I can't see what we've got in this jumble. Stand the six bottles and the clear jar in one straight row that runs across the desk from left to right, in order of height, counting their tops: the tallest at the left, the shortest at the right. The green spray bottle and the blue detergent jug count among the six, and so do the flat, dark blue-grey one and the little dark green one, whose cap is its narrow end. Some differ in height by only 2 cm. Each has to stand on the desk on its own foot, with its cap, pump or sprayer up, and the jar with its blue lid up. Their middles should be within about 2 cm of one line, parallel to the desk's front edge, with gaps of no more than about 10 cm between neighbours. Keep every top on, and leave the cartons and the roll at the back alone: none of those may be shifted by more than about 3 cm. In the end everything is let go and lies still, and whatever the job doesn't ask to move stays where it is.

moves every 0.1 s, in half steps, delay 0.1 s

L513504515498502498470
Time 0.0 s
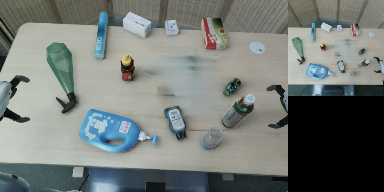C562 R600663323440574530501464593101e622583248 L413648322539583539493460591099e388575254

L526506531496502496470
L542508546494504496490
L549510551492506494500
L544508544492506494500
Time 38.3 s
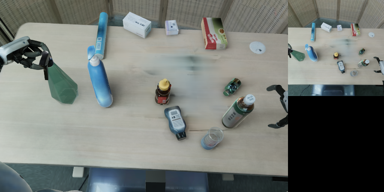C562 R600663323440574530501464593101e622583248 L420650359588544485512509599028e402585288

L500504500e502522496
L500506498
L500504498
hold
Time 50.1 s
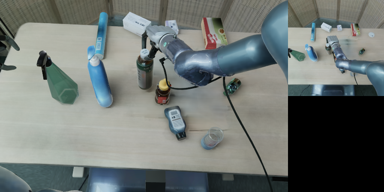C562 R499653367430570486479499598029e556560304 L394647360569571513496486599058e396578281

R468514464500496500490
R481514477
R483516483
R485516485
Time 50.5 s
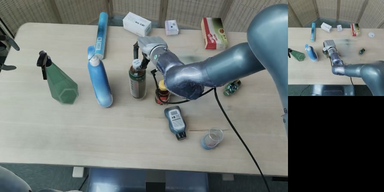C562 R494656360430570484477499597029e551562304 L394647360569571513496486599058e396578281

R487512489
R491510490
R494508492500498500490
R496508496
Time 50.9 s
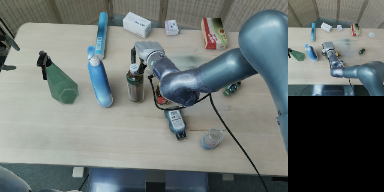C562 R492659358431570484477499597029e549564304 L394647360569571513496486599058e396578281

R496512498
R500514500
R502512502
R502506504
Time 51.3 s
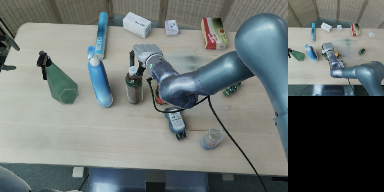C562 R491661357431570483476499597029e549566304 L394647360569571513496486599058e396578281

R502502504
R502502504
R502502504
hold
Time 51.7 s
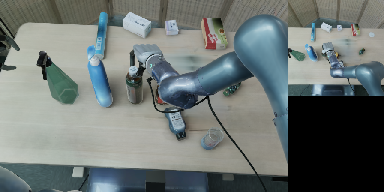C562 R491661357431570484476499597029e549566304 L394647360569571513496486599058e396578281

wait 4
R500500500500500500540
R500500500500500500540
R502500498500500500535
R502502496498500500514
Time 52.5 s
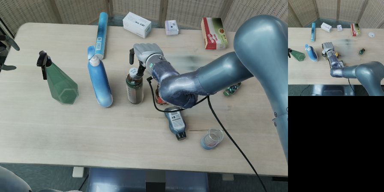C562 R491661358430570484476498597057e549567304 L394647360569571513496486599058e396578281

R502504496498500500507
hold
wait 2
R514488501
R530474504
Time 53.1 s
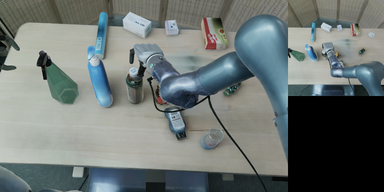C562 R492661357430570484476499597063e550566304 L394647360569571513496486599058e396578281

R553480511504496492500
R569496508505492484500
R556504505503494486500
R554510505505494484500
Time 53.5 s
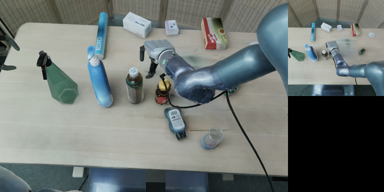C562 R502658358435574483473499596063e556562304 L394647360569571513496486599058e396578281

R560520501505490478500
R564522503505492480500
R562522505507492480500
R566524504507490478500
